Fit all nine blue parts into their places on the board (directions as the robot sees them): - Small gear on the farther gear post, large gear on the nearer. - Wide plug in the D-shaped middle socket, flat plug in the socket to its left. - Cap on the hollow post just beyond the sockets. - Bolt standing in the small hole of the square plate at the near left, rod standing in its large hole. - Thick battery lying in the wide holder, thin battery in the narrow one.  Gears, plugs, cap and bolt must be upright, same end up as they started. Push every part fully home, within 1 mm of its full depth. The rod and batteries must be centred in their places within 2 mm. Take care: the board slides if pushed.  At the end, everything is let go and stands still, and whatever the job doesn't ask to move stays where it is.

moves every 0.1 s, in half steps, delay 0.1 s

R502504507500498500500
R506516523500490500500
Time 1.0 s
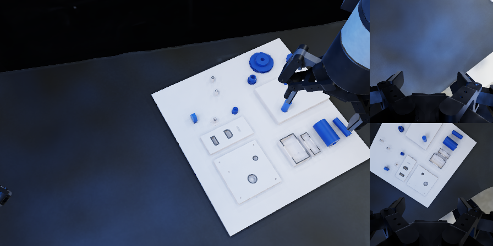C564 R550614308499600502588502453085 L433615283501600499586499448085

R511536545500478500500
R516558565498466499500
R521578582499456498500
R523596589499448498500
R524610591499444498500
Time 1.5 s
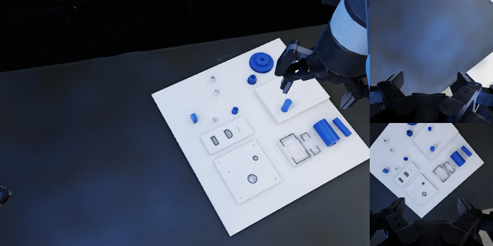C564 R554626324499600502598501479085 L433615283501600499586499448085

R524622587496442499500
R523628580496442499500
R523632570496442499500
R520626556498444499500
R518618543498450499500
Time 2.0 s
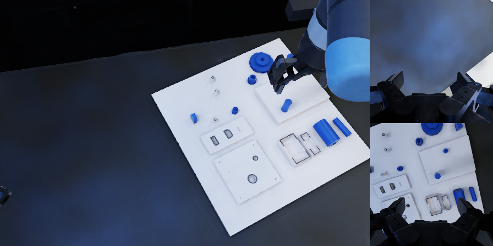C564 R559656344500600501596500528085 L433615283501600499586499448085

R513600531498458499500
R511580520496468499500
R506550508498480499500
R502526499498492499500
R501510496
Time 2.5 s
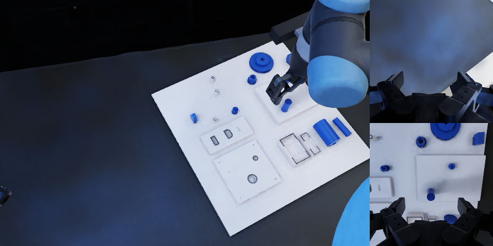C564 R561668348500600501589499546085 L433615283501600499586499448085

R501506496
R499504496
R499504496
R499504496
R501504496
R501504498
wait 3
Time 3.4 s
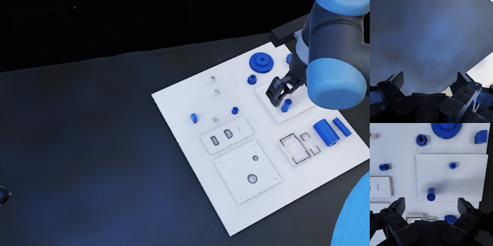C564 R561669347500600500589500546085 L433615283501600499586499448085

hold
R501506498500500500460
R501512498500500500460
R501514498500500500460
R500514500500500500461
R500512500500500500475
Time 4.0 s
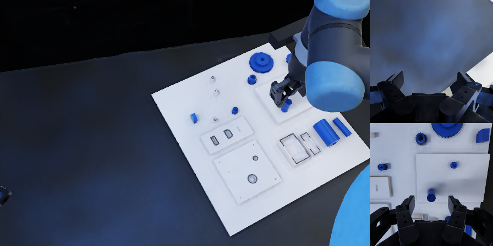C564 R561671347500600500589500546043 L433615283501600499586499448085

R500512500500500500487
R500512500
R500512500
R500510500
R500508500
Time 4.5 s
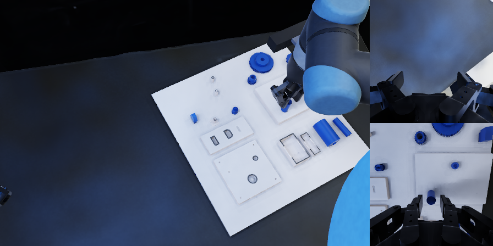C564 R561674347500600500589500546030 L433615283501600499586499448085

R501508498
R501508498
R500506500
R500506500
R500506500
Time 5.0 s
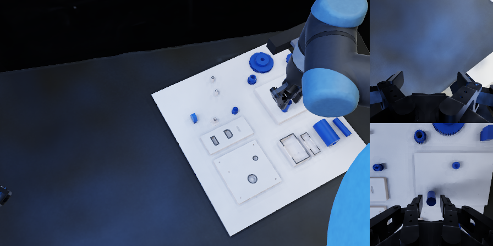C564 R561675347500600500589500546030 L433615283501600499586499448085

R500506500
R500506500
R500506500
R500506500
R500506500
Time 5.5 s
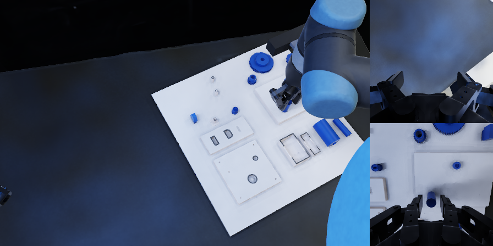C564 R561676347500600500589500546030 L433615283501600499586499448085

R500508500
R500508500
R500506500
hold
hold
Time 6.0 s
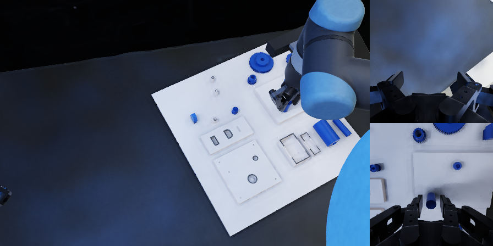C564 R561677347500600500589500546030 L433615283501600499586499448085

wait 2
R500500500499500502470
R500500500499500502470
R500500500500500500472
R500500500500500500485
R500500500500500500485
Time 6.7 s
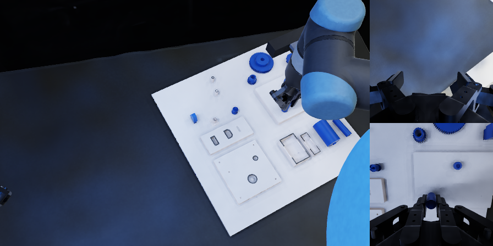C564 R561677347500600500589500546015 L433615283501600499586499448085

R500500500500500500485
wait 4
R500494500
R500490500
R500482500
R500478500
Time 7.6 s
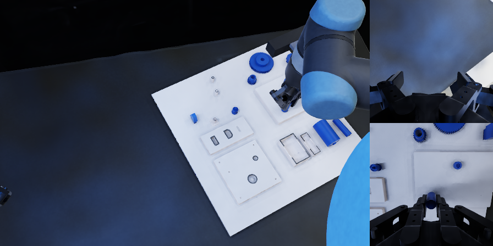C564 R561677347500600500589500546015 L433615283501600499586499448085

R499470502
R499464502
R499462502
R499474502
R501486502
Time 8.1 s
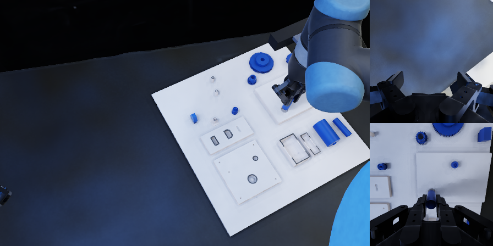C564 R561671347500600499589500546015 L433615283501600499586499448085

R501494502
R499494502
R499494502
R499494502
R501496502
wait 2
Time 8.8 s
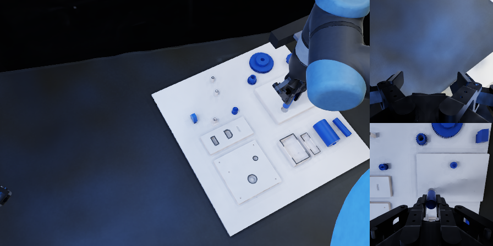C564 R561670347500600500589500546015 L433615283501600499586499448085

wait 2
R482496476
R440492415
R399492339
R381504288
R399516291
R434520346
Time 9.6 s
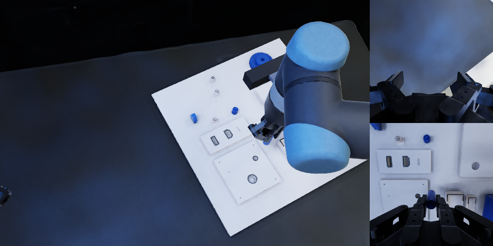C564 R542670314500600500589500546015 L433615283501600499586499448085

R472512427
R493504481
hold
R499504498
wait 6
R501502498
R501504498
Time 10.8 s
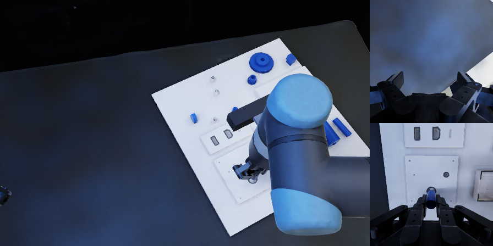C564 R538671304500600500589500546015 L433615283501600499586499448085

R500506500
R500504500
R500504500
R500504500
R500504500
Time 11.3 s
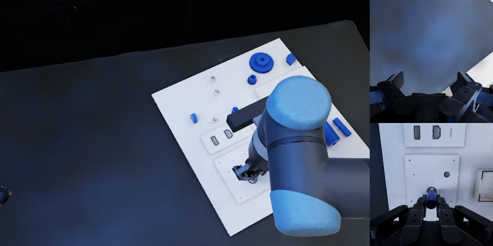C564 R538672304500600500589500546015 L433615283501600499586499448085

R500504500
R500504500
R500506500
R500506500
R500506500
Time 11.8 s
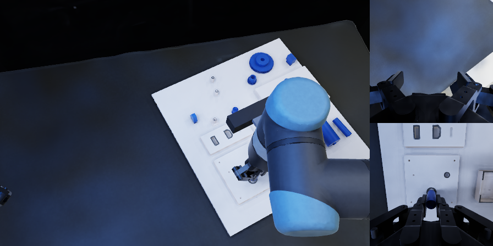C564 R538673304500600500589500546015 L433615283501600499586499448085

R500504500
R500504500
R500504500
R500506500
hold
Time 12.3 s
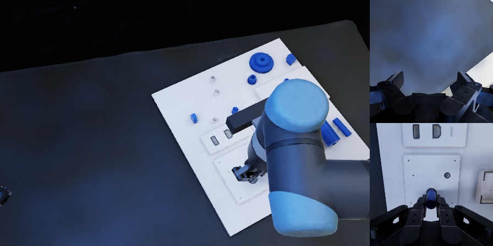C564 R538674304500600500589500546015 L433615283501600499586499448085

hold
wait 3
R500502500
hold
hold
R500502500
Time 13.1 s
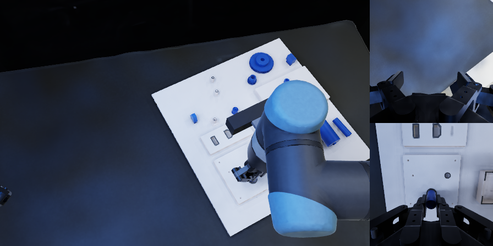C564 R538675304500600500589500546015 L433615283501600499586499448085

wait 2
R500502500
hold
R500504500
hold
R500506500
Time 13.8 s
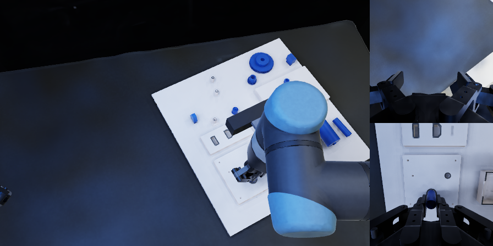C564 R538676304500600500589500546015 L433615283501600499586499448085

R500504500
R500506500
R500506500
R500506500
R500504500
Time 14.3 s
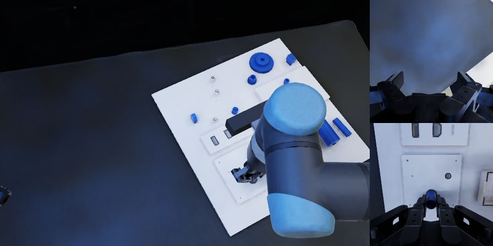C564 R538677304500600500589500546015 L433615283501600499586499448085

R500504500
R500504500
hold
hold
hold
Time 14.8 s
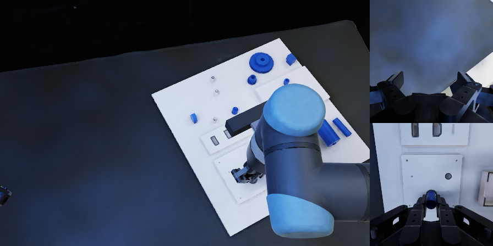C564 R538677304500600500589500546015 L433615283501600499586499448085

hold
hold
R500502500500500500514
R500500500500500500511
R500500500500500500511
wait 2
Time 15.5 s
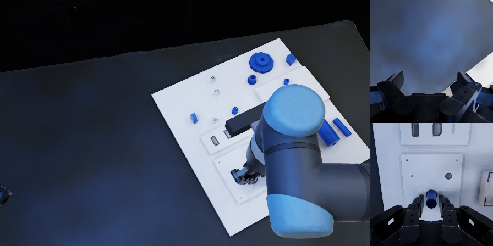C564 R538677304500600500589500546026 L433615283501600499586499448085

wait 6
R500488500
R500476500
R500466500
R499466502
R499474502
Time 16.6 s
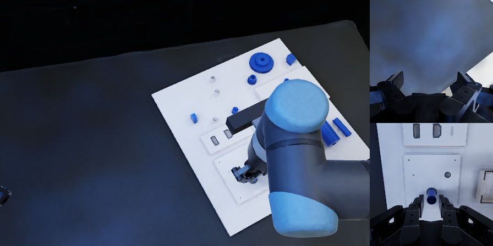C564 R538673304500600500589500546026 L433615283501600499586499448085

R499486502
R500496500
hold
hold
R495498511
R479494542
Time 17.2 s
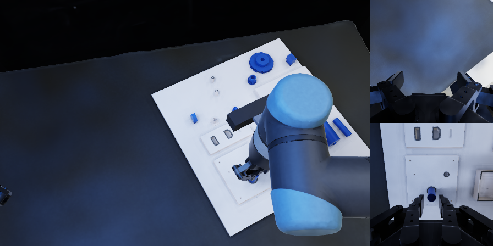C564 R538671305500600500589500546026 L433615283501600499586499448085

R454492582
R427494616
R405506632
R388522633500502500500
R384536619
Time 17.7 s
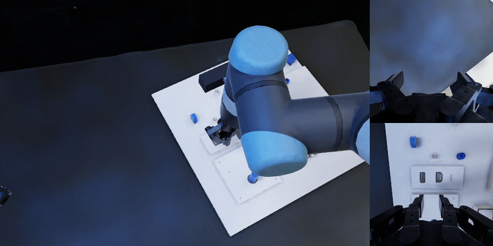C564 R521671329500600500589500546026 L433615283501600499586499448085

R397538592
R428530557
R465516525
R492508506
hold
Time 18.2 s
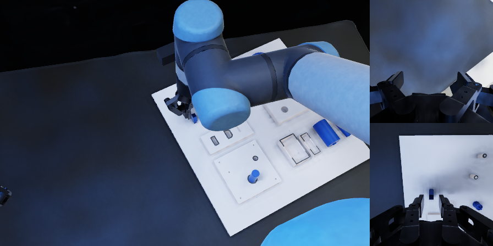C564 R507676342500600500589500545026 L433615283501600499586499448085

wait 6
R500506500
R500508500
R500512500
R501510498
R501508498
R501508498
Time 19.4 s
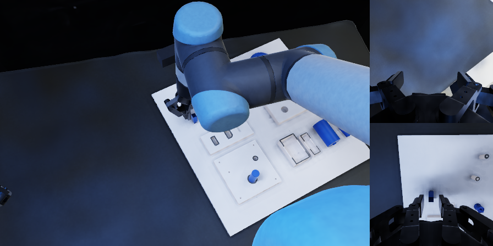C564 R507678342500600500589500545026 L433615283501600499586499448085

R501508498
R501508498
R501506498
R501508498
R501508498
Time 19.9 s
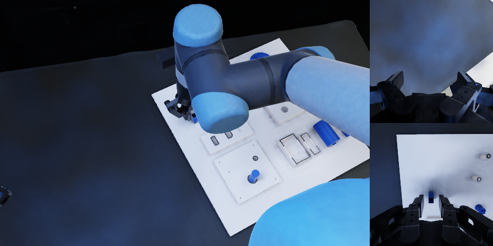C564 R507679342500600500589500545026 L433615283501600499586499448085

R501506498
R501506498
R501506498
R501508498
R501506498
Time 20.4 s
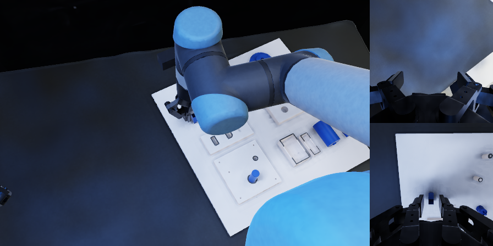C564 R507680342500600500589500545026 L433615283501600499586499448085

R501508498
R501506498
R501508498
R501504498
R501504498
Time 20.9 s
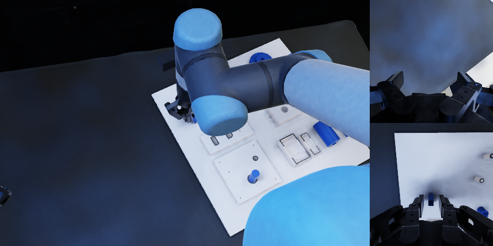C564 R507681342500600500589500545026 L433615283501600499586499448085

hold
hold
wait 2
R501500498500500500474
R500500500500500500474
R500500500500500500476
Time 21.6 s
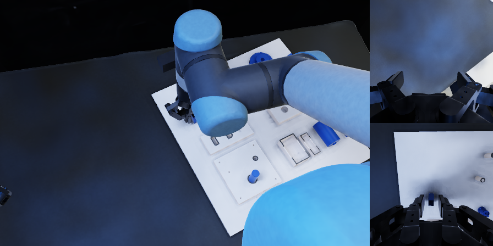C564 R507682342500600500589500545011 L433615283501600499586499448085

R499498502500500500490
R500498500500500500491
R500498500500500500491
R500500500500500500491
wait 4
R499486502
R499474502
R500468500
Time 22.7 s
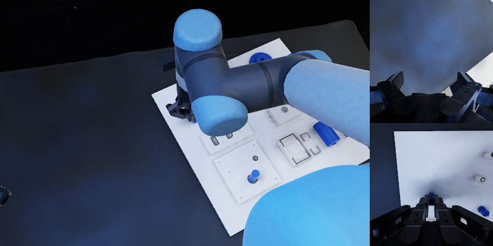C564 R507680342500600500589500545009 L433615283501600499586499448085

R500482500
R500492500
hold
hold
R525494472
R571488417
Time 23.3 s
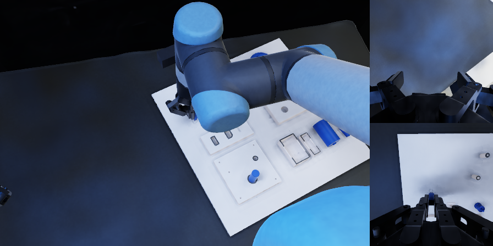C564 R508678341500600500589500545009 L433615283501600499586499448085

R587488393500498500491
R555494429
R515498477
hold
hold
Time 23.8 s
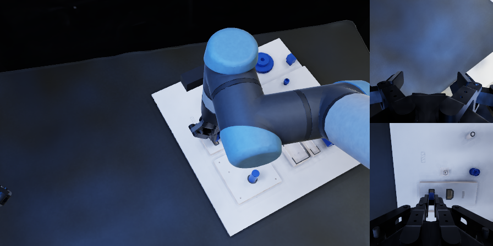C564 R519676327500600500589500546009 L433615283501600499586499448085

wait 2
R500502500
hold
R500504500
R501506498
R501506498
R501506498
R500508500
R500508500
R500508500
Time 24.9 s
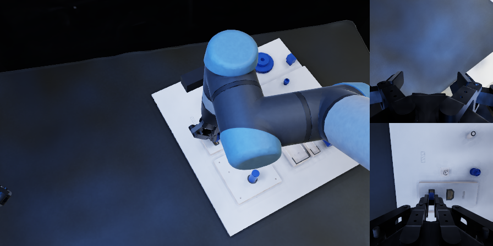C564 R519677327500600500589500546009 L433615283501600499586499448085

R501508498
R501508498
R501508498
R500508500
R501508498
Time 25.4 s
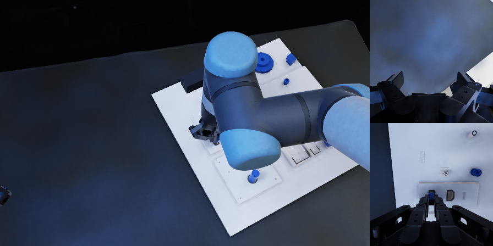C564 R519678327500600500589500546009 L433615283501600499586499448085

R501506498
R501504498
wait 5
R500502500
R500504500
R500504500
hold
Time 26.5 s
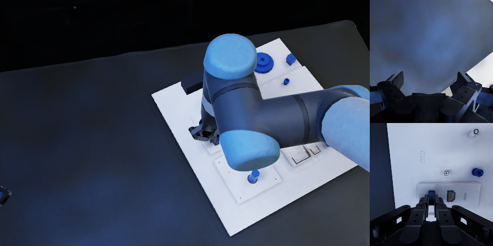C564 R519679327500600500589500546009 L433615283501600499586499448085

R500502500
hold
R500502500
R501502498
R500504500
hold
R500504500
R500504500
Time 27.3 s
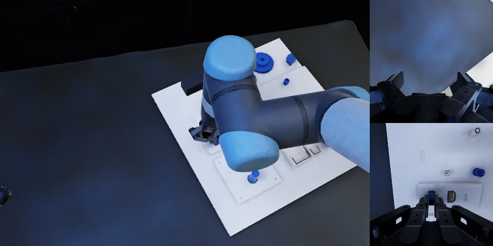C564 R519680327500600500589500546009 L433615283501600499586499448085

hold
R500504500
R500504500
R500506500
R500506500
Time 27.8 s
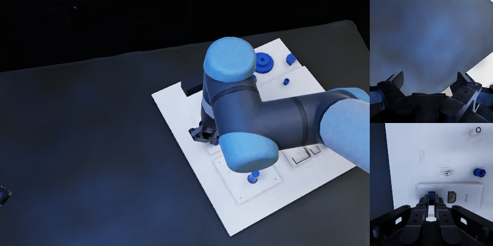C564 R519681327500600500589500546009 L433615283501600499586499448085

R500506500
R500504500
hold
hold
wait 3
R500502500500500500519
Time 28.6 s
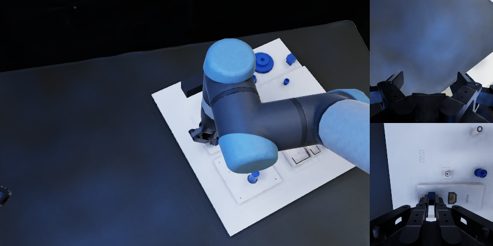C564 R519682327500600500589500546009 L433615283501600499586499448085

R500502500500500500519
R500500500500500500519
R500500500500500500510
hold
hold
